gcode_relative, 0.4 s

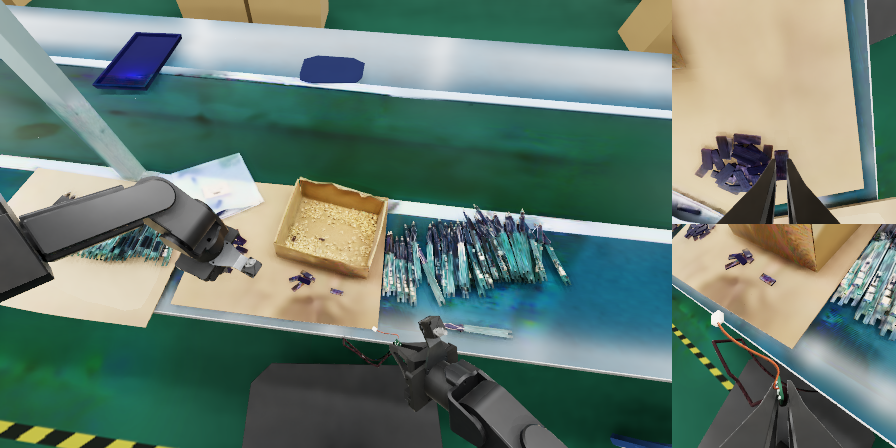R 287 -83 45, 53 53 -66, 48 -83 -29, 6. L 434 252 56, -1 0 -100, -92 40 1, 8. Base. Camera 218 27 620, 49 0 -87, 2 -100 0

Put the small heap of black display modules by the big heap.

T1 G91 G1 X0.0 Y0.0 Z0.0 A0.0 B0.0 C0.0 S0.0
T2 G91 G1 X3.7 Y20.4 Z-14.9 A0.6 B-0.1 C2.6 S5.2
